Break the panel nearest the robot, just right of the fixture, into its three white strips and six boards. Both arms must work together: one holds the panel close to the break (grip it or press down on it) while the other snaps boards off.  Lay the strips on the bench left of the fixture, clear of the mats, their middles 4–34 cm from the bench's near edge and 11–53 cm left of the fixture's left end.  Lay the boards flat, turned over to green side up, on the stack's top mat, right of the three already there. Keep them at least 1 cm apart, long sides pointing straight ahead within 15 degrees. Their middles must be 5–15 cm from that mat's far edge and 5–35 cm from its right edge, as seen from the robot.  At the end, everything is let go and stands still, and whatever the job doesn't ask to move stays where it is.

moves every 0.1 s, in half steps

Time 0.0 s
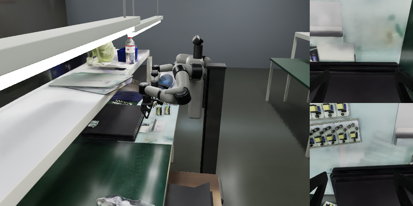C520 R500680761502600495486495401089e567621814 L488679675504600503486504401089e537621606

R513506512500498500495
R528516520500498500495
R556532541503496501474
R580546558505492497478e505298515
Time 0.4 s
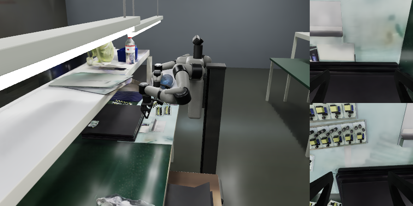C520 R505683766499600495487494401067e571611816 L488679675504600503486504401089e537621606

R603562572508490494467e492284493
R603550589511490499479e507332474
R563540585509492509476e515400477
R557548570507494505489e511454486
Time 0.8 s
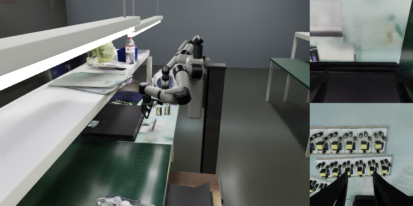C520 R522694779500600499493499400030e572585815 L488679675504600503486503401089e537621606

R530558538505498502494
R518564509
R503554496
R503540496
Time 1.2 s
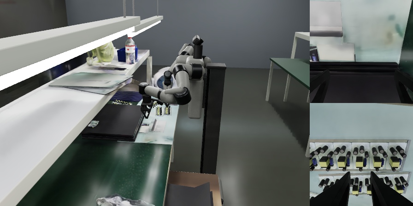C520 R526705782500600500493500400027e572591815 L488679675504600503486503401089e537621606

R499518498
R500508500
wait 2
R501504502
R501504502
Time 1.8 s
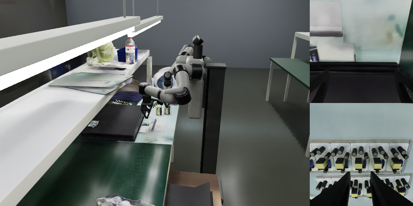C520 R525706782500600500493500400027e572593816 L488679675504600503486503401089e537621606

hold
hold
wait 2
R500504500
R500508500
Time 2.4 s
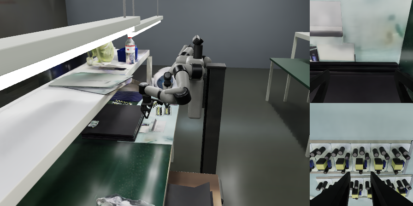C520 R525707782500600501493501400027e572593816 L488679675504600503486503401089e537621606

R502510499
R503510501
R500508500
R500508500
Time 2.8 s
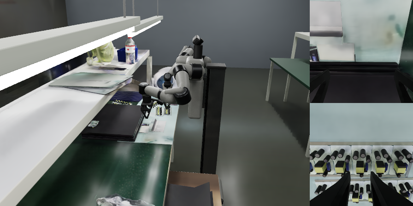C520 R525709782500600501493501400027e572595816 L488679675504600503486503401089e537621606

R501510497
R502510499
R502510499
R500506500
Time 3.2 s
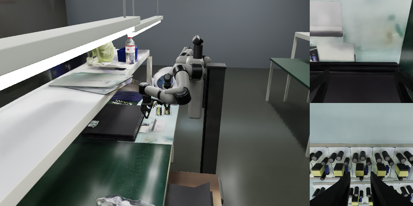C520 R525711782500600501493501400027e572597816 L488679675504600503486503401089e537621606

R501508497
R500508500
R502508499
R502506499
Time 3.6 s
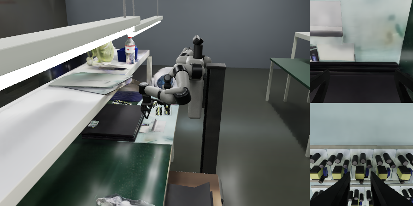C520 R525712783500600501493501400027e572599816 L488679675504600503486503401089e537621606

R501508497
R500510500
R500510500
R502506499
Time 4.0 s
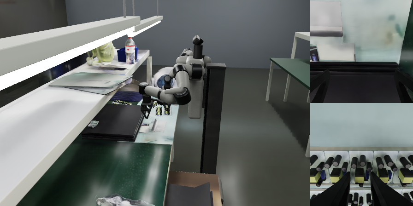C520 R525714782500600500493500400027e572601816 L488679675504600503486503401089e537621606

hold
hold
hold
R500500500500500500473
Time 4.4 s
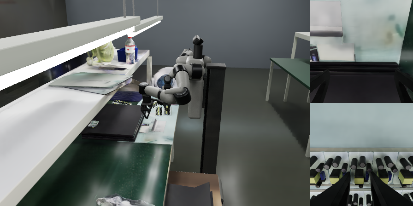C520 R525714782500600500493500400024e572601816 L488679675504600503486503401089e537621606

R500500500500500500473
R500500500500500500480
R500500500500500500480
R500500500500500500480
R500488500
R500476500
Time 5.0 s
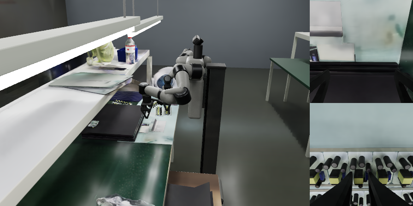C520 R525713783500600501494501400021e572600816 L488679675504600503486503401089e536620606

R497450495497500499490 Le494472496
R489432487494502501490 Le491462496
R476432456485504501490 L496496496
R463442431478506500490 L494498496
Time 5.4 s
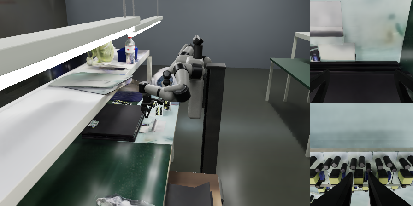C520 R523703780500600498493498400021e572592816 L488679675503600503485503401089e535617606

R447454394467504501490 L500494504512498496494
R433462379462506504490 L498484510521498494494e497454495
R428466370459508503490 L498462519539500489470e500444491
R431466371459508503490e468580489 L496442524554500487474
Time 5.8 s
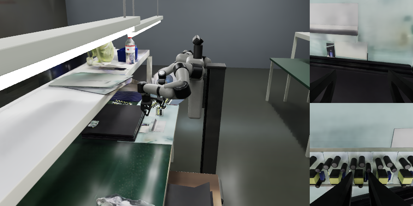C520 R513697758500596474488474404021e570605816 L488676678508598520487521403071e536612605

R428460369457506504490e457576481 L494436528561498483460
R424456370457506504490 L501444529564500479476
R421454369458508505490 L508466534552500483477
R431460371459506503490 L506480535538500487491
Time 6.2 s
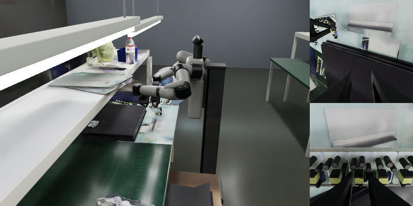C520 R500691733497585448484448416021e562622812 L485664684516581557493558419026e537612604

R435460374460506500490 L513506536522502491495
R436460380461506502490 L512522532509500496500
R455466406470504502490 L515528526
R471474432478504500490 L514522520
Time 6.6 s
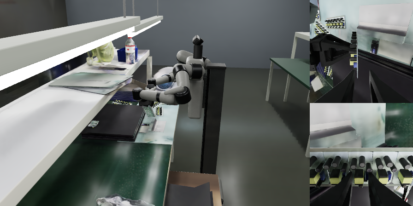C520 R487684711493570429482429432021e554637802 L486666690518574564494566425020e537620606

R486486467488502499490 L511510513
R495490485493502499490 L510504506
R501494493 L507504505
R502494495 L507504505
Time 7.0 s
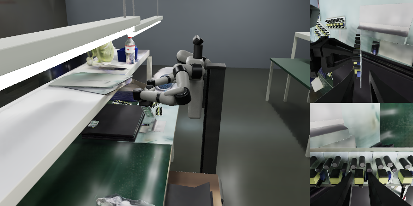C520 R486684709493569428481428434021e553639800 L487667691519574565494567426020e537621606

R500494496 L506502504
R500494496 L505502502
R503496496 L504500503
R501498497
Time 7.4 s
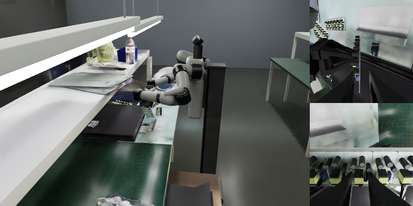C520 R486683708493568427481427435021e553639800 L488668691519574564495566425020e537621606

hold
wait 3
L501502502
L502504504
L503506510
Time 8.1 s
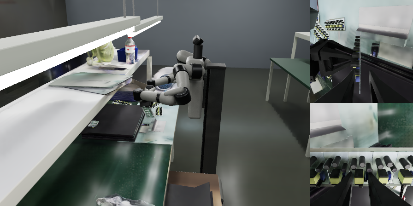C520 R486683708493567426480427435021e553639800 L488668691519574564494566425020e537621606

L504510512
L504510512
L502508508
L502506504
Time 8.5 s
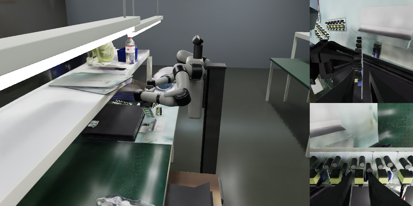C520 R486683708493567426480427435021e553639800 L488669693520574565495567426020e536623607

L503504501
L502504499500500500479
L500502500500500500479
L499502498498500501492
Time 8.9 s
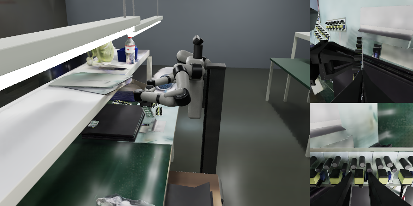C520 R486683708493567426480427435021e553639800 L489669694520574565494567426000e537623607

hold
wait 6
L500500500511498499500
L500502500521498496500
L500502500529498495500
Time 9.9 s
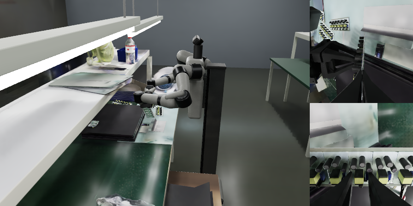C520 R486683708493567426480427435021e553639800 L488670693519569570495572431000e538627608

L501500502530496494500
L501500502530496494500
L501498502532498493500
L501496502532498493500
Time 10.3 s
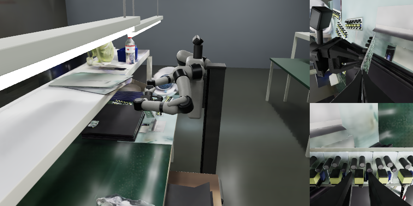C520 R486684708493568427480427435021e553639801 L488670693520553583499584446000e541635610

L501496502529498495500
R501496497 L502494499521498496500
R501496497 L500492496513498496500
R501496497 L498494483505500497500e498486492
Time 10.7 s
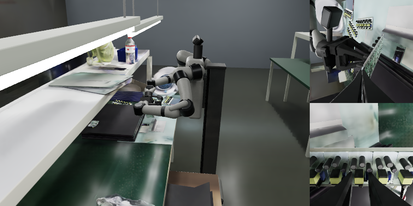C520 R486683708493567427480427435021e553639801 L488669693520542589502590457000e543640612

L496496473498500501500
L487520444476500510500
L483538421461500515500
R498500501499508489490 L488568408446500518500
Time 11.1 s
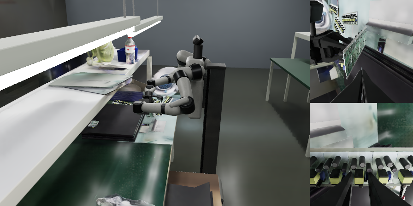C520 R486682708493566426479426436021e553639801 L485674681514559580497581441000e545635609

R498500501497518477490 L494586403438496520500e523464475
R502506504496536455490 L513590404457484513500e564496479
R505506506495548440490 L530586407479472508500
R508508507492556430490 L556598411504460498500
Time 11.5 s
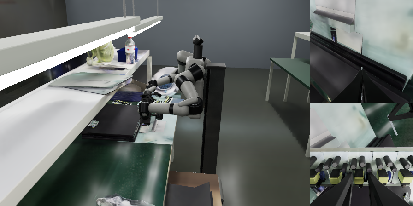C520 R484681707492563423440436453021e555638802 L485690660496579561499561421000e557637607

R509510504489558425490 L571598418520454495500
R511508504491558424490 L561586425522458496500e606574556
R511506504491558424490 L542576432519464497500e572544545
R510504502489556429490 L522558455511480499500
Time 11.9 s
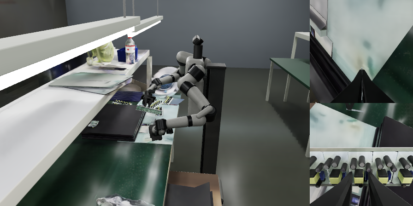C520 R485681707492561421405472487021e558638803 L496706648483573567519569430000e577650616

R505504502489554434490 L504548467505488502500
R501502502494540452490 L496530487504496503500
R496496497494526470490 L494520492e491484482
R499498498496512487490e488488504 L492508497e492480479
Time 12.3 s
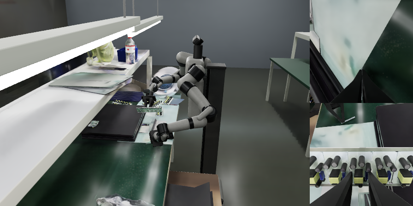C520 R487681707491559420402508517021e559641802 L496713643478571567522570432000e577652617

R499502503500504496490e488478508 L498508496
R497504508 L504506500504500498516
R496504509 L504506500504498498516
R497506508 L500502496502498499512
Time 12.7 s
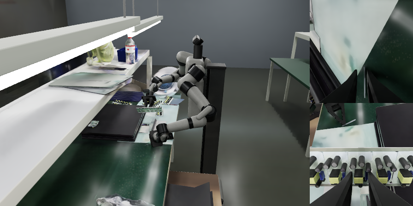C520 R487681706491558419402511519021e557638803 L496714643478570568521571433014e577650616

R499506507e491478509 L501504493
R500504504e489476510 L505504479
L509504469
L510498475486500494500
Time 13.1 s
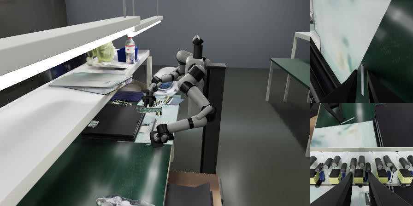C520 R486681707490559420402510520021e556636804 L497714641478571567522571433014e577649615

L504488485473500491500
L493462513466510490500e494480483
Re489478505 L483440542470518490500e472450458
Re487474506 L466422571482536496500
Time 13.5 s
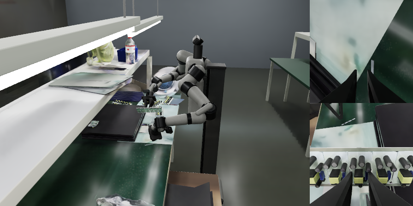C520 R487681706491559420402511519021e555635804 L496706645489584553520554418014e573644611

R496498504 L453416589496544500500
R496498502 L447410605505548502500
L445404604508546503500
L455396603507536501500
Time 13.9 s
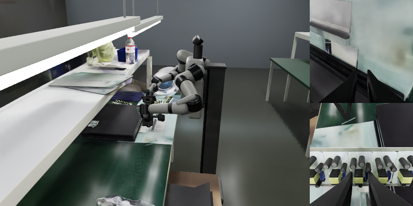C520 R487681707490559420402510519021e555633804 L489691667508582557497558418014e551629604

Re491480504 L462390597501524502500
Re489478505 L476390599499514498505
L487394603498510496505
L494418590499506498500
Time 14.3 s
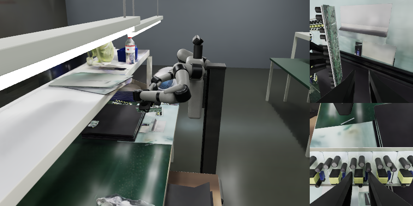C520 R486681707490559420402510519021e554631805 L487675684518582555492557418018e536617606

L496444578502504499500
L503488555
L510518542
Re492482502 L506526526
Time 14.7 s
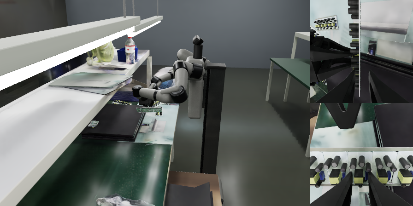C520 R486681707490559420402510519021e553630805 L486671696518581555491557419018e532620609

Re490482503 L510522520
R496500502 L504508509
L502502504
hold
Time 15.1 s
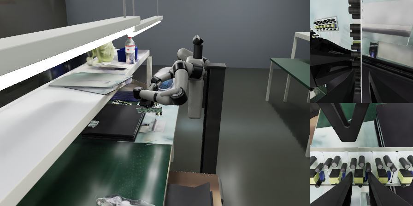C520 R487682707491559420402511519021e552629805 L487672698519581555491558419018e532623610

hold
hold
hold
hold
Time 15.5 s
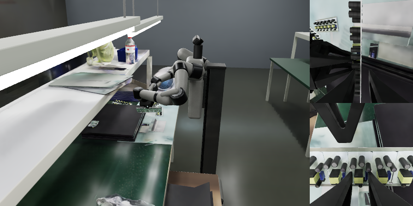C520 R486681707490559420402510520021e552628805 L487673698519581555491558419018e532623610

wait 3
L501502502
L502504504
L504508507
L503510510
L503508510
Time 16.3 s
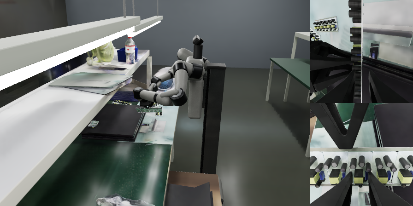C520 R486681707490559420402510520021e552628805 L488674700519581555490558419018e531624611

L504506507
L502504504
L501504502
L501502502500502500481
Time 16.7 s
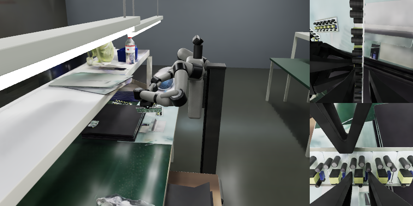C520 R486681707490559420402510519021e552628805 L488674700519581556491558419013e531625611

L502502499500502500481
L502500499498500501493
hold
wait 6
L501498502511500499500
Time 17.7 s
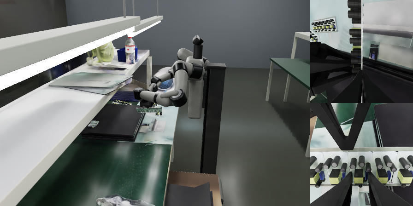C520 R486681707490559420402510520021e552628805 L488675700518581555490557419000e532626611

L500500500521498496500
L500502500528498493500
L501502502530498492500
L504500503532498493500
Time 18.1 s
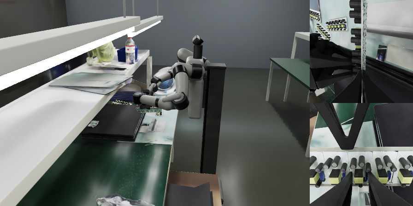C520 R486681707490559420402510520021e552628805 L488675700520572567493569428000e534630611

L501502502532496493500
Re495486503 L501502502530496492500
Re495484503 L501500502528498493500
R500492496 L502496499521498496500
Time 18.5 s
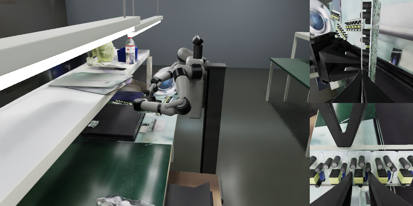C520 R487682707491560420403511520021e552627805 L488673701522553582498584446000e538638613

R497492499 L495502489510498497500
L492504475500498500500
L488502468
L481518440481498507500
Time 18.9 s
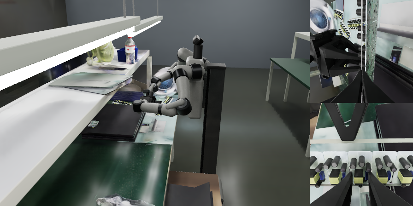C520 R487681707491559420402510519021e551627805 L487673697521553582497584447000e540638613

L479536417466496513500e503452470
R501498502502494513490 L475566392453492519500e517454467
R501496502504488522490 L482580388452490520500
R508496503509474545490e504474509 L504588391468478512500
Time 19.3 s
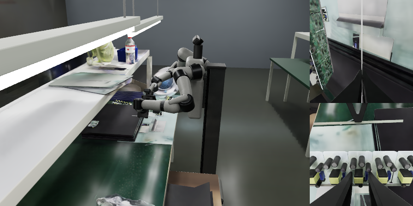C520 R486680707488558420401502516021e552626806 L483682680510574566491567426000e542632608

R512492501512462564490e507470510 L523588394485468505500
R510492506516458572490 L548596395503458496500
R506492508517458574490 L562596400515452495500
R509490504516456577490 L555588410517456494500
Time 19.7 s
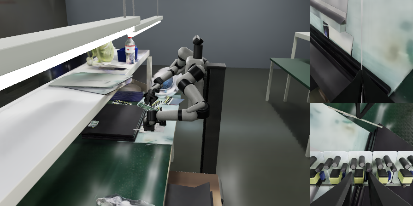C520 R488676706482558420417448481021e553621808 L489699657486574565511567426000e567643610

R511490504516456577490 L545582420515464495500e578546539
R510492506515456575490 L520560445511478499500e532522520
R509492504515456575490 L504552458502488499500
R509500504518454576490 L496536478
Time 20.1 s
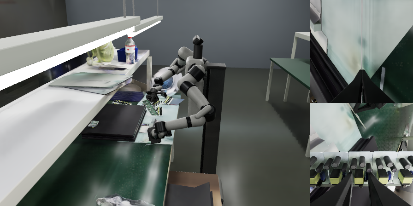C520 R490674705477554419460419457021e554619808 L494711648480571567521570432000e575649614

R511502504520454575490 L496526484
R513510503523454573490 L494516487
R513512498525452572490 L496514491
R513512496525450572490 L498510492500498500516
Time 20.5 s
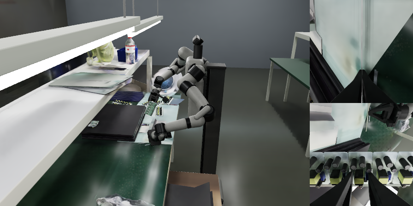C520 R492676706475555420523423440021e554619808 L494714647479571568521571432000e574649615

R514510493525452572490 L497508490500498500516
R519512493524452571490 L498508487498498501512
R517510494524450571490 L500508487
R513508494523454569490 L505508475
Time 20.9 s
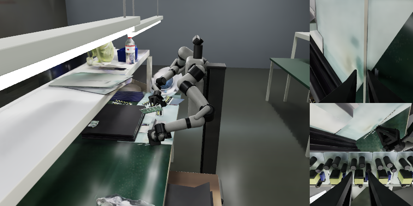C520 R497679706474558422579466449021e552617807 L493714647479570569520572433014e574649615

R512506492521456568490 L506508463
R500502500518466554490e410344449 L504498469486496494500
R479494511519472551490e419360440 L504490480472498489500
R473488509513482536490e448408454 L494466510466510490500
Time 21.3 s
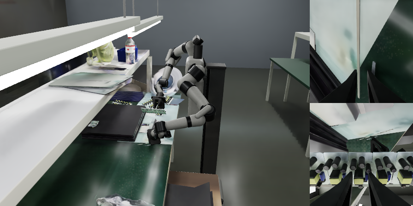C520 R500681705474558423594496466021e541597801 L493712644481578559524562426014e573647613

R478486500504494516490 L487448536466518490500
R487492493 L467430563479534495500
R496500497e485482483 L450424583493542499500
Re482476478 L444418597501546502500
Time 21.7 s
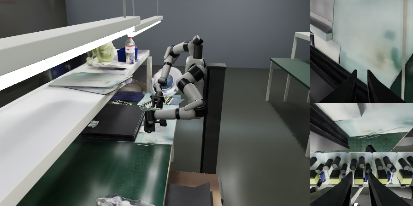C520 R499680705474557422594499467021e537592797 L489699660500583555508555417014e559637607

R497498499 L439410597504546507500
R491494496 L445402597504538509500
L454396601504532509500e400450523
Re483472475 L471402599502526508505
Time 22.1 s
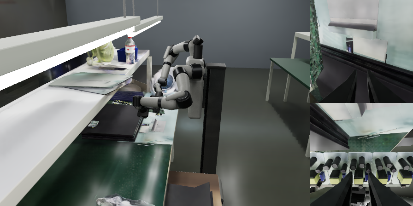C520 R498680704473557422594500467021e537591796 L483684680512581558487559420014e539626607

Re479470472 L484408597499522507505
L492434587498518505500
R496498500 L490458574500512504500
L491498549
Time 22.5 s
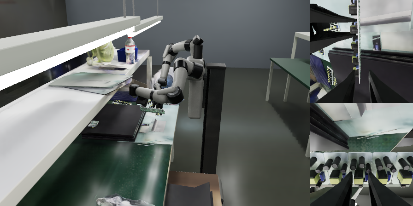C520 R499680704473557422595500467021e534588793 L483670700519581556473559424018e527622613

Re489482483 L499524534
Re489482483 L500534518
L503530510
L496520502
